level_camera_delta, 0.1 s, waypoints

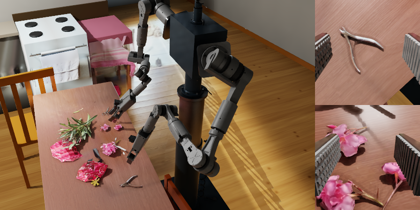R -272 1192 1627, -68 74 0, -9 -9 99, 51. L -114 1103 1185, -35 92 15, 40 0 92, 65. Base. Camera 1261, 0 56 83, 100 0 0

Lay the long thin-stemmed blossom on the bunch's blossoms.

R503502511494516505507 L500500500499500500502 B500500500
